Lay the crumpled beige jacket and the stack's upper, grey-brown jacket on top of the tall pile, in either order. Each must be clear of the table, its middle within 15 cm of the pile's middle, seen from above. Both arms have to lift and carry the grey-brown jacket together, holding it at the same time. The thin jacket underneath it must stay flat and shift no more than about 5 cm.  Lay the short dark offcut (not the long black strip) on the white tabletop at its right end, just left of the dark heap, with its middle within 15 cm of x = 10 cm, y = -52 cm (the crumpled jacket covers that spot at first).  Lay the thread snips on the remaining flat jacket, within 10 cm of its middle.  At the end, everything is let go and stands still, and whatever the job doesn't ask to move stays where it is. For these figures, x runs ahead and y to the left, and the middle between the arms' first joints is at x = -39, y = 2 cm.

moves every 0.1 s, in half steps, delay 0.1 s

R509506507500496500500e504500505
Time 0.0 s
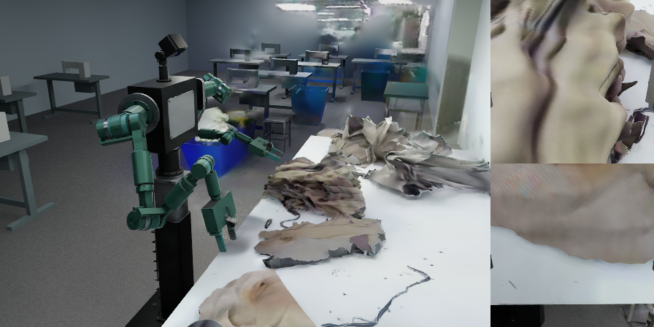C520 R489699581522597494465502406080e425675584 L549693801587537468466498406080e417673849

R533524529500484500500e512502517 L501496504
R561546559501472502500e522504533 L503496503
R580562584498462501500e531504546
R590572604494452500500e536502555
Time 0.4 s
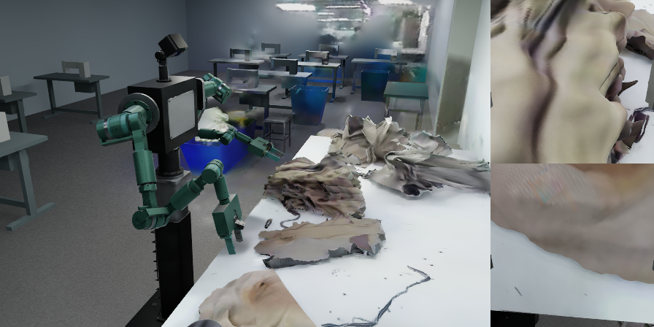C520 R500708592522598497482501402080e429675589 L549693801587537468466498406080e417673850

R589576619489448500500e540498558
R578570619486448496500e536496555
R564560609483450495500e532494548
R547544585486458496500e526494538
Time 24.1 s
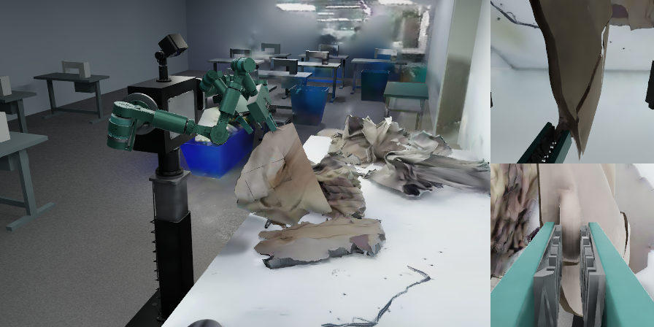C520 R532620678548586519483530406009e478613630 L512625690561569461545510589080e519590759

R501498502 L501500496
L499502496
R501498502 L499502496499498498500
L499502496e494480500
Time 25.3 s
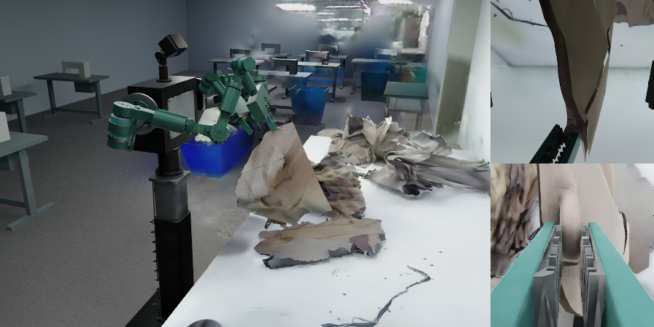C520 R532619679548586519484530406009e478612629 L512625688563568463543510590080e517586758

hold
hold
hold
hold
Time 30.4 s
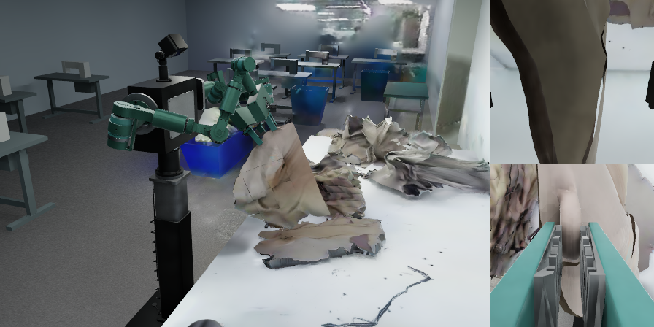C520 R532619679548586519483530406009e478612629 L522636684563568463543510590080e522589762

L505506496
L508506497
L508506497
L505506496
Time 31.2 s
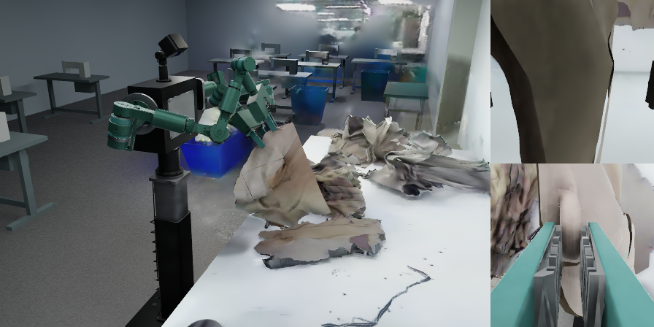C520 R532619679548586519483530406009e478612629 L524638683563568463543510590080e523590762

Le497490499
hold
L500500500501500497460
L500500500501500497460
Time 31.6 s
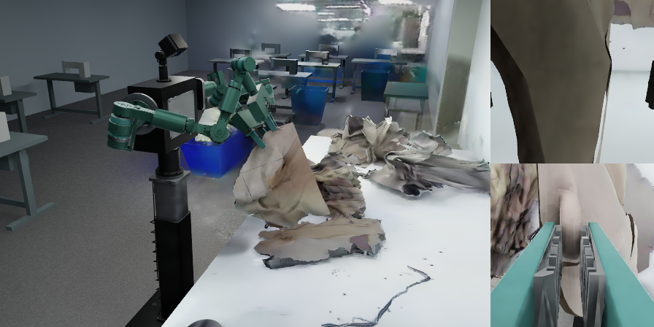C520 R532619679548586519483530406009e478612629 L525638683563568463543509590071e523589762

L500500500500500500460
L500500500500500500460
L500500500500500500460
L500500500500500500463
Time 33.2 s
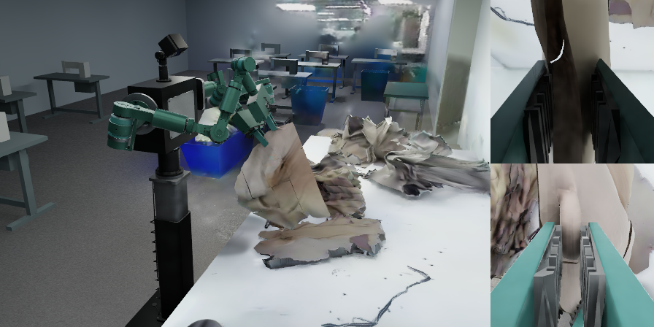C520 R532619679548586519483530406009e478612629 L525638683563568462543510590016e523589762

hold
hold
hold
hold
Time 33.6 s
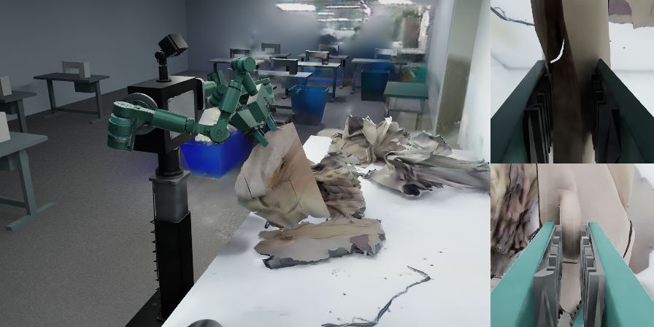C520 R532619679548586519483530406009e478612629 L525638683563568462543510590016e523589762

hold
hold
hold
hold
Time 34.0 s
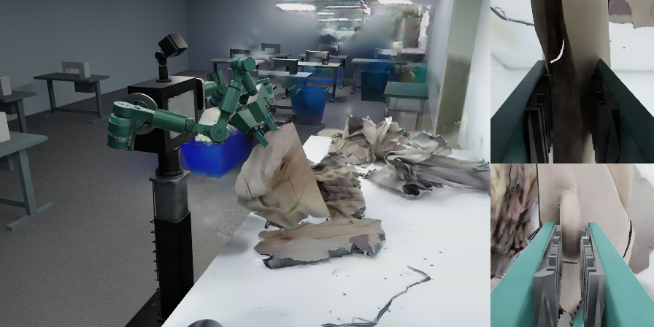C520 R532619679548586519483530406009e478612629 L525638683563568462543510590016e523589762

hold
hold
hold
hold
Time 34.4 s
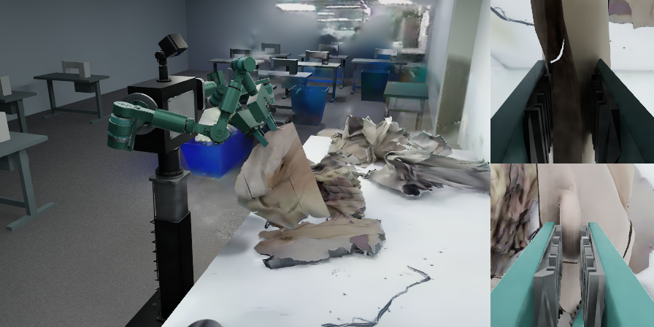C520 R532619679548586519483530406009e478612629 L525638683563568462543510590016e523589762

hold
hold
hold
hold
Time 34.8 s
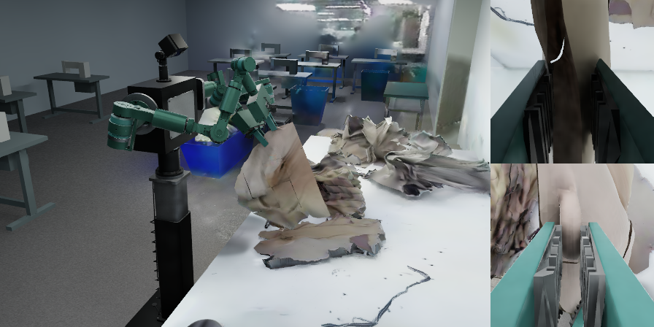C520 R532619679548586519483530406009e478611629 L525638683563568462543510590016e523589762

hold
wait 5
R494490496500500500540 L501500504502500506490
R487482492500500500540 L503502508503500509490
R485478488500500500540 L505500507503500509490
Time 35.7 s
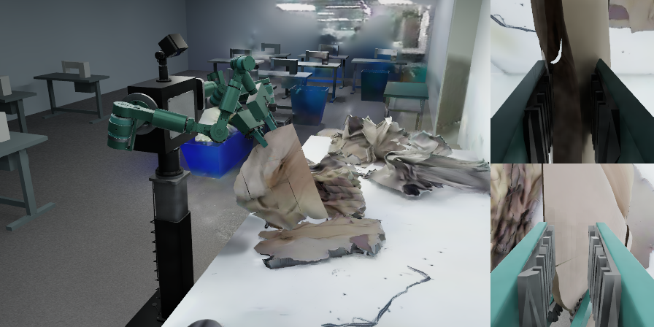C520 R531617678549585520484531406028e479610629 L524640684560571464543509590016e524589763

R485480488501500502534 L506498504503500509490
R488484491500500500523 L504500505503500509490
R488494489498500501511 L512496509503498508490
R486500484499498503500 L519492512502496506490
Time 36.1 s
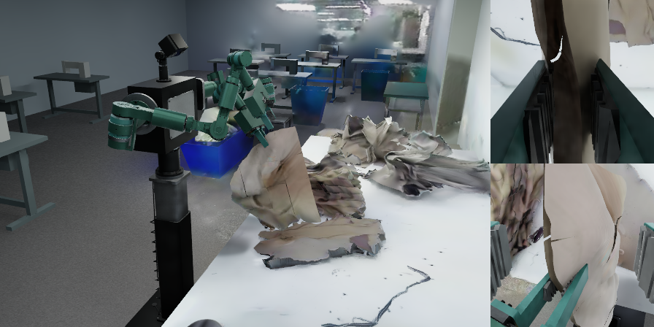C520 R528614676548585520484531406062e479608628 L526640686556576467542509590016e526588765

R485500482 L522490515502496506490
R485502482501496502500 L522490515502496506490
R485502482 L524490513502496506490
R488502485498498501500 L519492510
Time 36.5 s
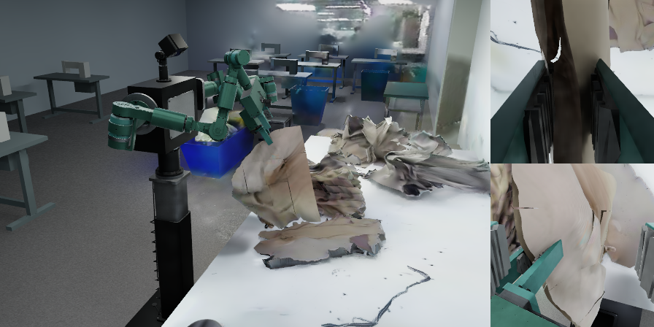C520 R525612672548585521486531406062e479608625 L530638689553579470539509592016e528587768

R495502493 L508496506
hold
hold
hold
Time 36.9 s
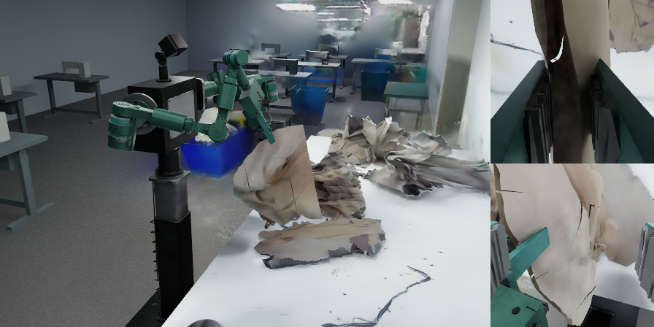C520 R525612671547586521486531406062e479609624 L532637689553579470538510592016e529587769

hold
hold
hold
hold
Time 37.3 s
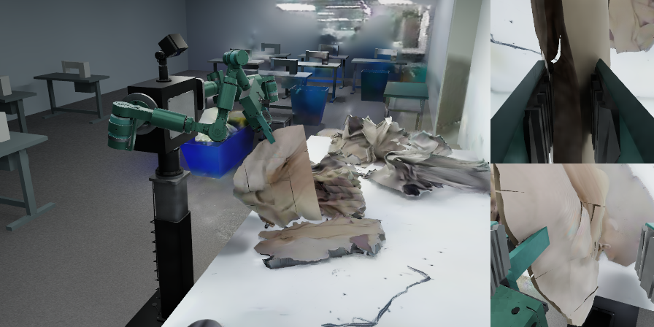C520 R525612671548586521486531406062e479609624 L532637689553579470538510592016e529587769

hold
hold
hold
hold
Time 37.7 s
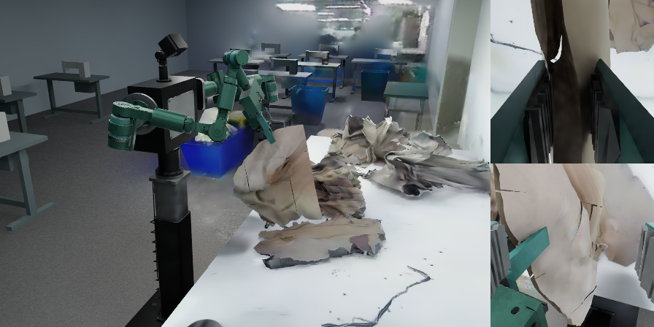C520 R525612671547586521486531406062e479609624 L532637689553579470538510592016e529587769

hold
hold
hold
hold
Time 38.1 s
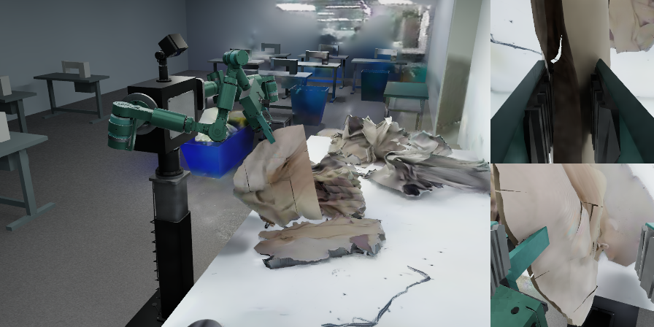C520 R525612671547586521486531406062e479609624 L532637689553579470538510592016e529587769

hold
hold
hold
hold
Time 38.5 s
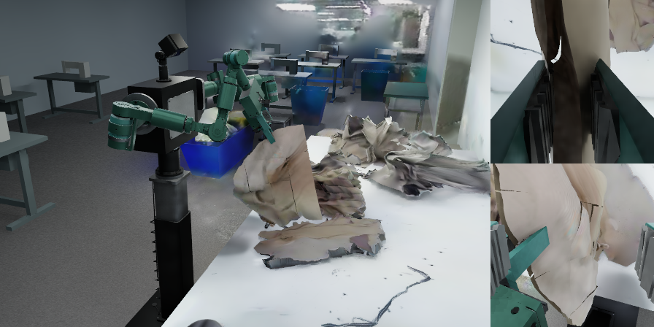C520 R525612671547586521486531406062e479609624 L532637689553579470538510592016e529587769

hold
hold
hold
hold
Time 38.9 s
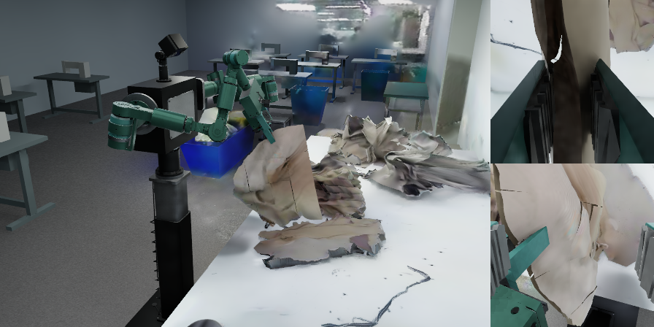C520 R525612671547586521486531406062e479609624 L532637689553579470538510592016e529587769

hold
hold
hold
hold
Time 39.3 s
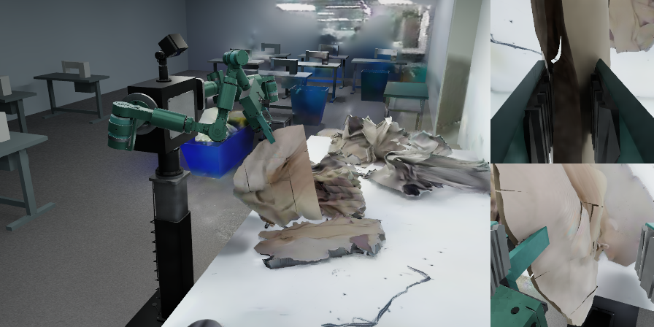C520 R525612671547586521486531406062e479609624 L532637689553579470538510592016e529587769

hold
hold
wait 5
R495502491 L508498510
R491502482 L515494518
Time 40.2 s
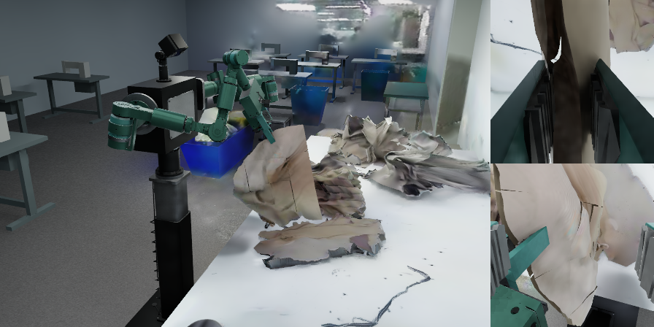C520 R524613671547586521486530406062e479609624 L533637690553579470537510592016e529587770

R490504478 L518494521
R490504478 L516494522
R492504484 L512494517
R493504486 L514494516501498502490
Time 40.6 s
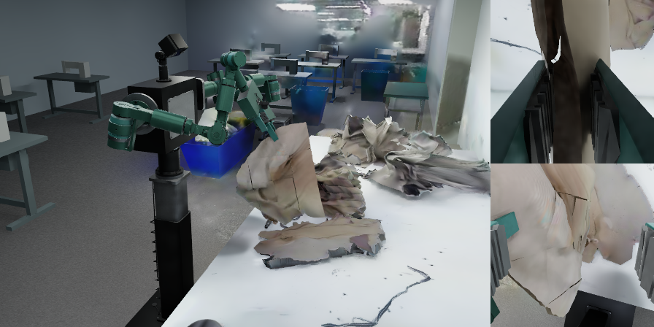C520 R522613666547586521486530406062e479610621 L536635694553579470537510592016e532587774

R492506484501498502500 L519494517
R492508484e499504473 L521492518
R492508484e498502471 L521492518501498502490
R492508484500498500500 L519492519
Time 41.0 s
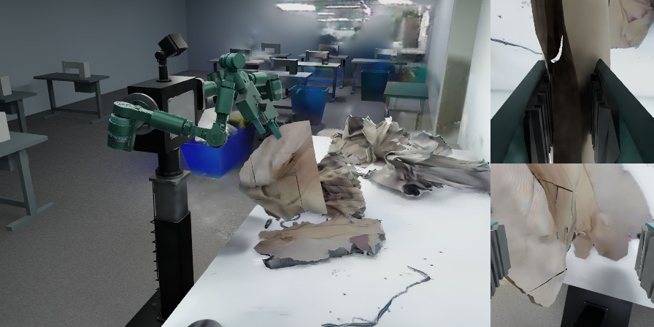C520 R520615663546586521487530406062e479612617 L540634698552580471536510593016e535586778

R492508484 L519492519500498500490
R492508484 L521492518500496500490
R493506486500498500500 L518494515
R494508489499496503500 L519492512501498502490
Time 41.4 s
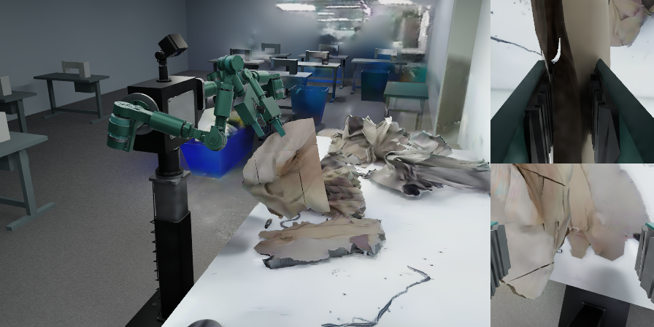C520 R519616660546586522488531406062e478613613 L544632702553580472534510593016e537586781

R495512491e498500475 L521490512501496502490
R493512492501498502500e496502472 L521490512501496502490
R494512489500496500500 L523492511501496502490e505506509
R495512491500496500500 L523492511501494502490e505506507
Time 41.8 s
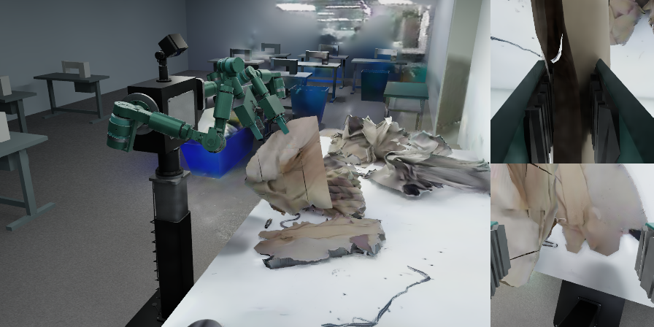C520 R517619657544587522490530405062e478614609 L548630704552581474532510594016e538585784

R495512491499496503500 L523490511501494502490
R495510491 L523490511501496502490
R495510491501498502500 L520492510501496502490
R495512493501496502500e496502476 L520492510501496502490
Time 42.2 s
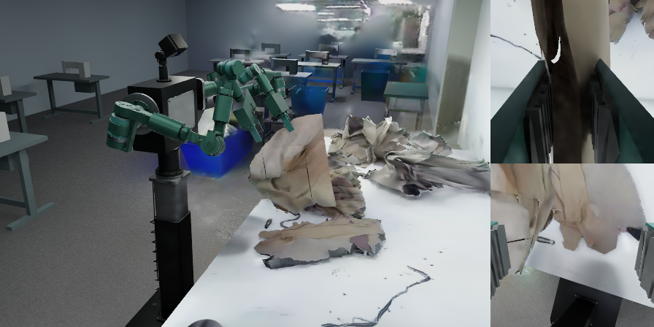C520 R516621656542587524492530405062e477616606 L553628706552582476528510595016e539585785

R495512493e495502474 L523490511501496502490
R495512491500496500500 L523490511501494502490
R495512491499496503500 L523490511501494504490
R495512493499496503500 L523490511501494504490
